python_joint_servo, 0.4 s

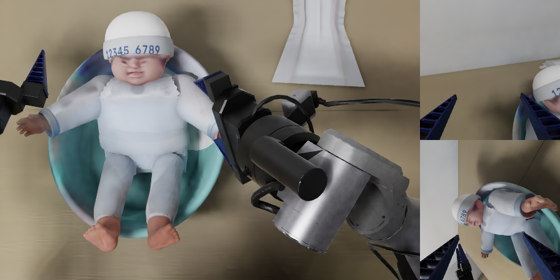R joints -41 -24 32 -129 -26 93 40, 404 13 257, 58 34 -74, -71 -24 -66, 103. L joints -7 32 13 -102 60 36 116, 537 324 239, 92 -26 -28, -26 -96 2, 103. Camera 181 30 1032, 23 -2 -97, -7 -100 0
right.servo_j([-0.714, -0.413, 0.554, -2.255, -0.452, 1.627, 0.691])
right.gripper.move(0.103)
left.servo_j([-0.129, 0.564, 0.224, -1.773, 1.043, 0.632, 2.031])
left.gripper.move(0.103)

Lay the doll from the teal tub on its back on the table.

right.servo_j([-0.800, -0.456, 0.666, -2.227, -0.471, 1.652, 1.063])
